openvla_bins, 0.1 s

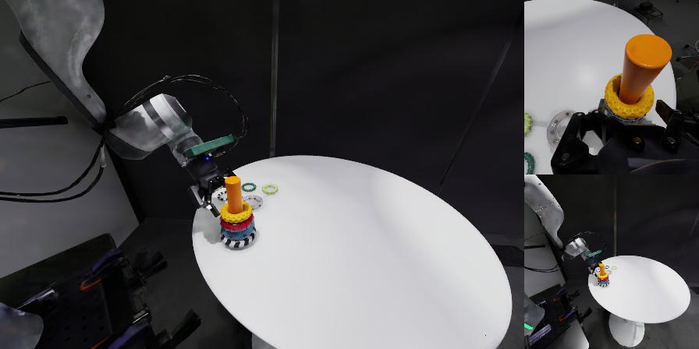R -89 93 527, 59 81 -2, -58 40 -71, 88. Camera 428, -2 -88 -48

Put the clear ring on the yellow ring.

124 124 146 128 128 128 255
